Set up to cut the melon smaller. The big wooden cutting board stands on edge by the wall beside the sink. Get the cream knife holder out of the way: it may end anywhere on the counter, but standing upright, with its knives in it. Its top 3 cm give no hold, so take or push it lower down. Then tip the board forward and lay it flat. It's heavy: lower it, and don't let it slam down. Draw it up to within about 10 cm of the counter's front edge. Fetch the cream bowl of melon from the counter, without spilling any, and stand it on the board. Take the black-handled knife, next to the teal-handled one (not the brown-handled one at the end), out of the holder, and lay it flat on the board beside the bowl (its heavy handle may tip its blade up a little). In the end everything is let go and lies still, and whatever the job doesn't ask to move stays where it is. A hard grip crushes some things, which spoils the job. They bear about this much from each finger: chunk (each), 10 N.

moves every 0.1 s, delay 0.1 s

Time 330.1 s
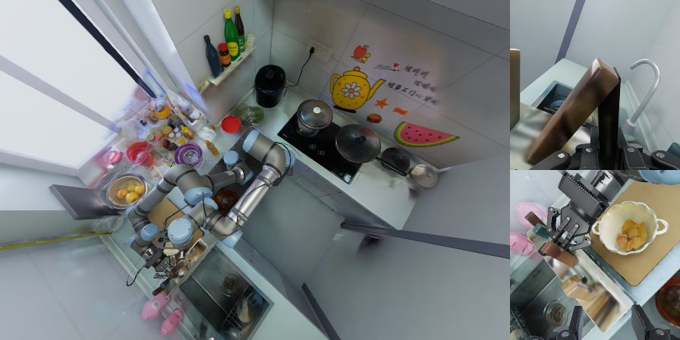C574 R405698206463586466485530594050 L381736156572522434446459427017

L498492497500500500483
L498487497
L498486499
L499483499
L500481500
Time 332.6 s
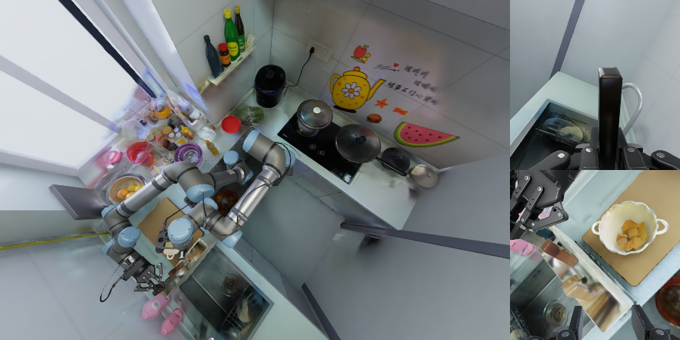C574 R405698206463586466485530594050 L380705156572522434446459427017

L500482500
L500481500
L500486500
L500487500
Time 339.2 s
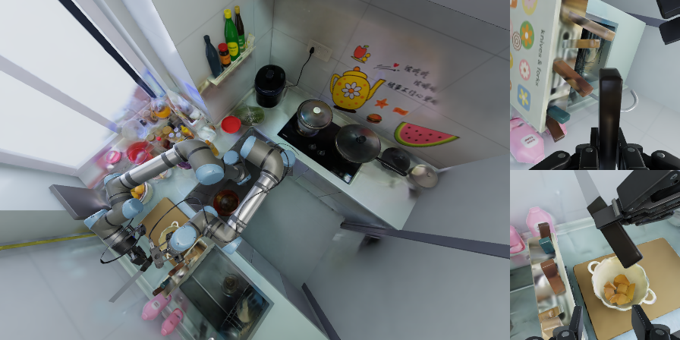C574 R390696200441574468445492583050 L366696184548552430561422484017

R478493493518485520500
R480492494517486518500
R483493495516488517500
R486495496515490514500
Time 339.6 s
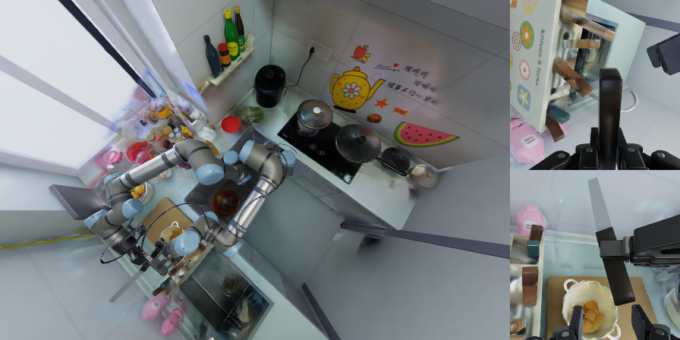C574 R382693198429564471437460566050 L366696184548552430561422484017

R489495497513492512500
R492497498510494508500
R495497498506497506500
R498498499502499502500
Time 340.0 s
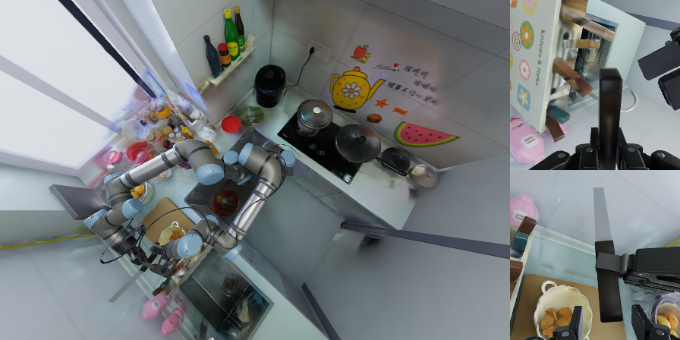C574 R378691197423558473438442553050 L366696184548552430561422484017

hold
hold
hold
hold
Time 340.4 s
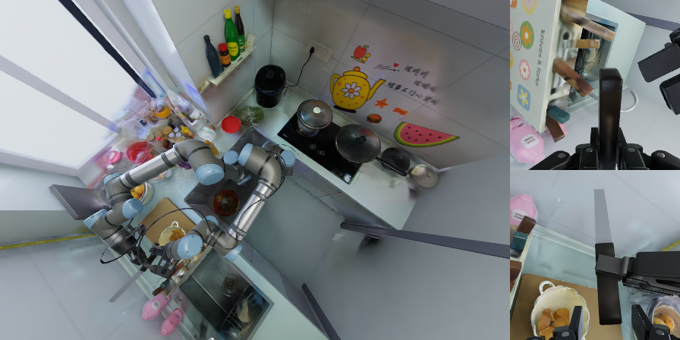C574 R377691196423557473438441552050 L366696184548552430561422484017

L505497501
L509494502
L513492503
L513493503
L514494504
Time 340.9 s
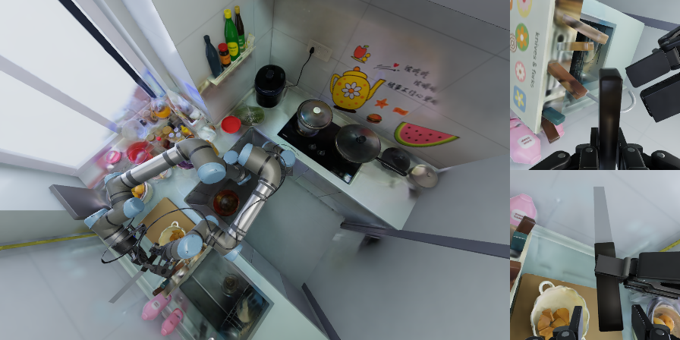C574 R377691197423557473438441552050 L369693185548552430561422484017

L513494504
L513494503
L513493503
L509496502
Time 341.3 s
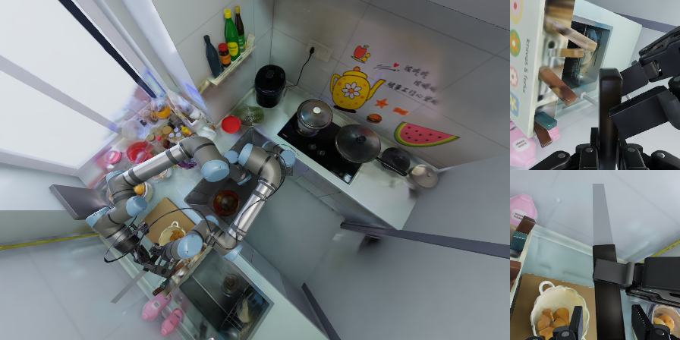C574 R377691197423557473438441552050 L374690186548552430561422484017

L503499501
hold
hold
hold
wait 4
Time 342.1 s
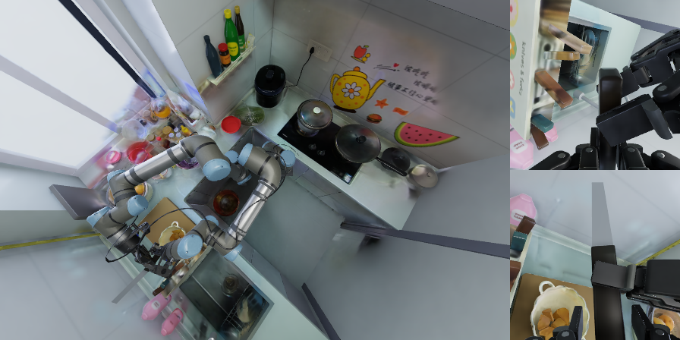C574 R377691197423557473438441552050 L375689186548552430561422484017

hold
hold
R500500500500500500460
R500501500500500500460
R500501499500500500460
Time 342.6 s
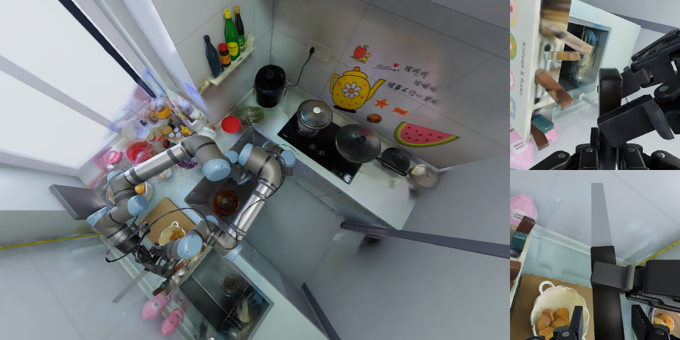C574 R377691197423557473438441552042 L375690186548552430561422484017

R500500499500500500465
R500500500500500500473
R500500500500500500473
R500501500500500500473 L500500500500500500514
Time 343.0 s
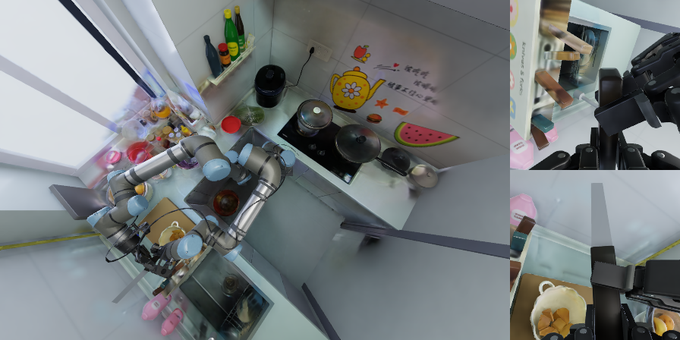C574 R377691197423557473438441552027 L375690186548552430561422484017

L500500500500500500511
L499499502500500500523
L499498503500500500515
L496495507500500500510
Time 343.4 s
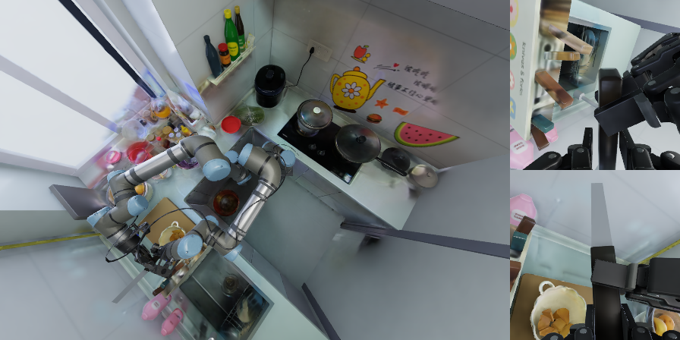C574 R377691197423557473438441552027 L375690187548552430561422484034

L494491510
L494490509
L495489508
L495488508
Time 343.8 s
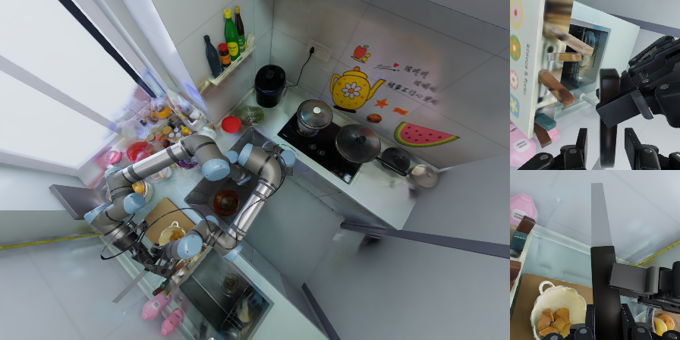C574 R377691197423557473438441552027 L373688189549552430560422484039

L494488509
L495487508
L496486508
L496483508
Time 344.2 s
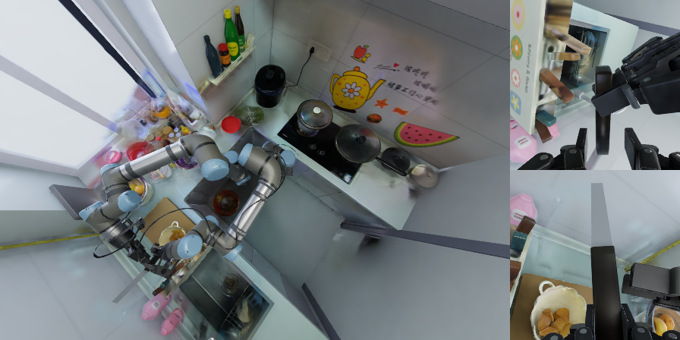C574 R377691197423557473438441552027 L371684192549552430560422484039

L496484508
L496483507
L495485507
L496487506
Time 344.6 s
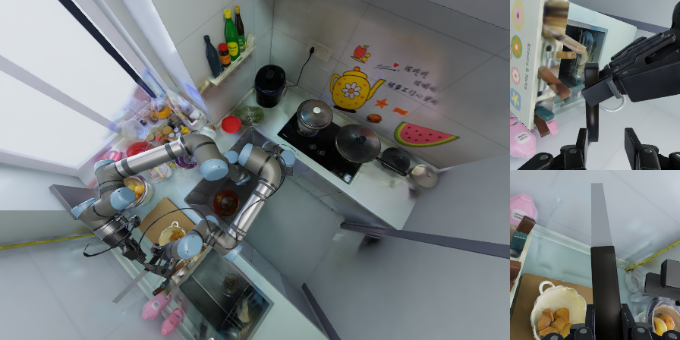C574 R377691197423557473438441552027 L370679195548552430561422484039

L497493503
L499497501
hold
hold
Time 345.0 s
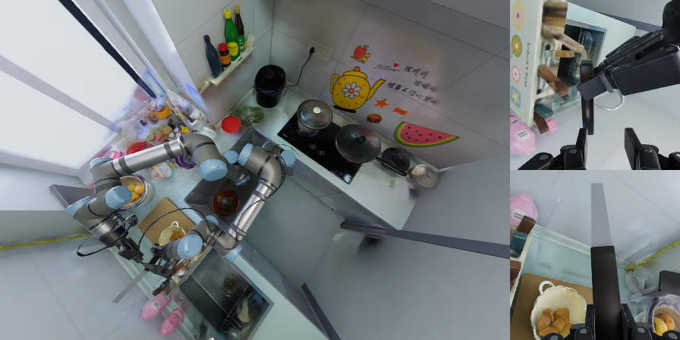C574 R377691197423557473438441552027 L369676196548552430561422484039

hold
L484502504500503500500
L442511516501508497500
L387524537502515494500
L342538564503521490500
L389529550502516493500
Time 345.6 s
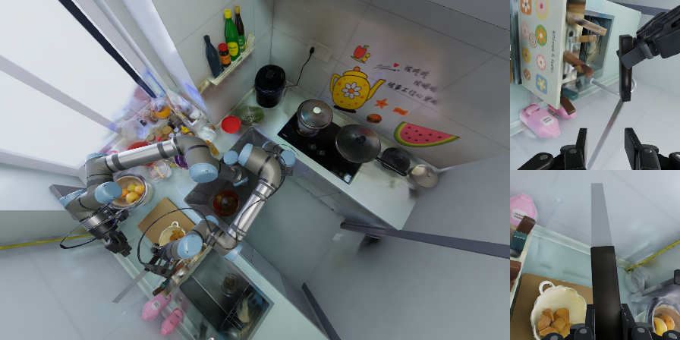C574 R377691197423557473438441552027 L343682204542552425554420475039

L384536568502517492500
L376544592501519491500
L391538583501517493500
L414537582501515494500
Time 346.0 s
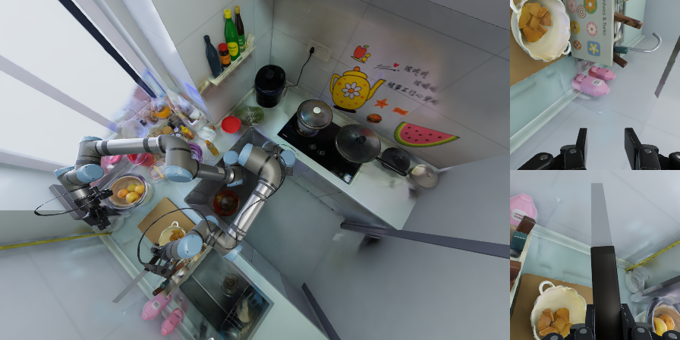C574 R377691197423557473438441552027 L295696231529550418538416462039

L428534579500514494500
L428535583500514494500
L470517538499506497500
L493504509
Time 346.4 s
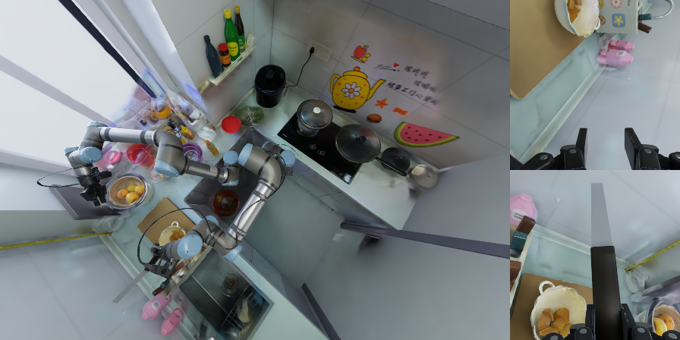C574 R377691197423557473438441552027 L270708257518549414525414456039

hold
hold
hold
R485520505497502498490
R449572521489508491490
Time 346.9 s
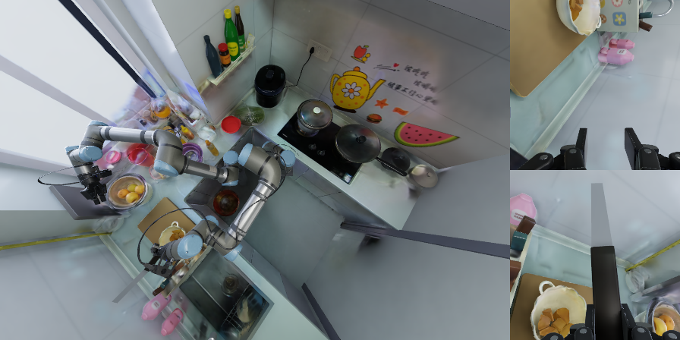C574 R377692197423557473438442552027 L269708258518548414525413457039

R405641551479517483490
R426614544484514486490
R423635567480517484490
R426651589476519483490
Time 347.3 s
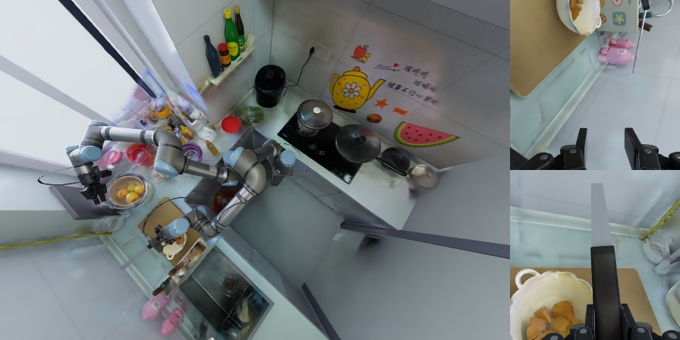C574 R351730210429564473440464572027 L269708258518548414525413457039

R435634583479518485490
R460606573483514488490
R477572553488510492490
R481560546491508493490
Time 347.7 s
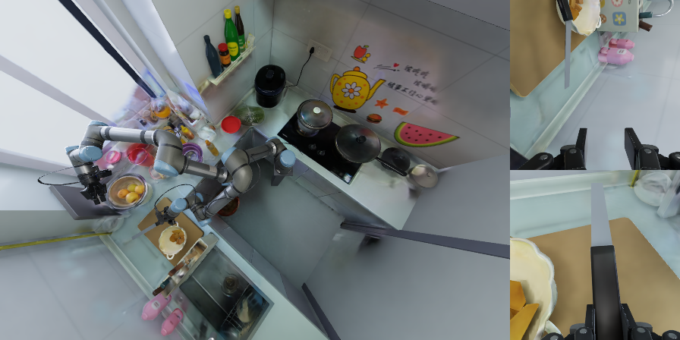C574 R330774237435570470453494588027 L269708258518548414525413457039

R496515511498502498490
hold
hold
hold
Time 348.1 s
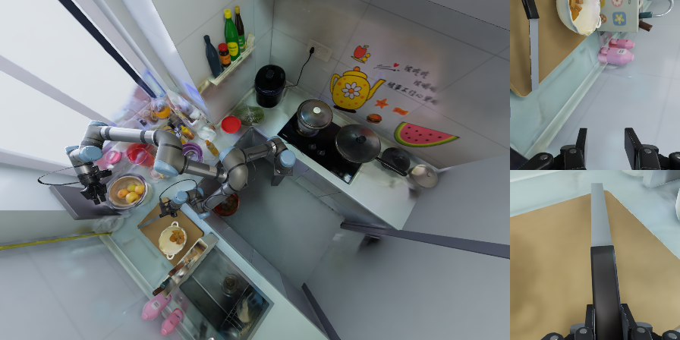C574 R327784244437571469456500590027 L269708258518548414525413457039

hold
R500506500
R500512500
R500515500
R501515500
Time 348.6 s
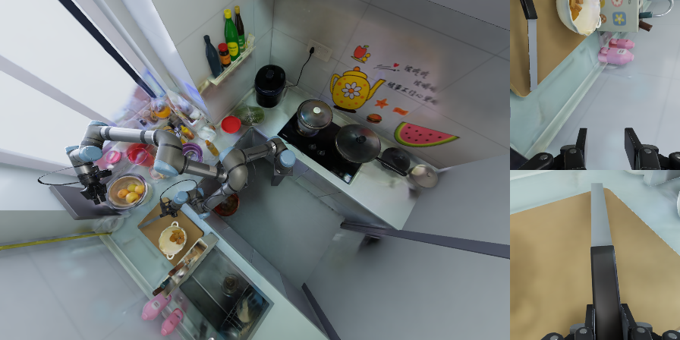C574 R327786244437571469456500590027 L269708258518548414525413457039

R501512500
R501510500
R500507500
R500505500
